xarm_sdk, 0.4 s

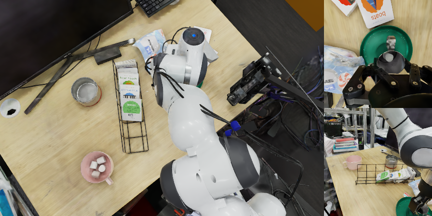R 526 -303 78, -1 0 -100, -98 22 0, 71. Camera 327 44 1170, 14 -15 -98, -71 -71 1
arm.set_servo_cartesian([525.7, -303.4, 78.2, 179.7, -0.2, -102.6])
arm.set_gripper_position(683)

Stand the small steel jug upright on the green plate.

arm.set_servo_cartesian([529.4, -305.2, 73.7, 179.9, -0.5, -102.2])
arm.set_gripper_position(293)
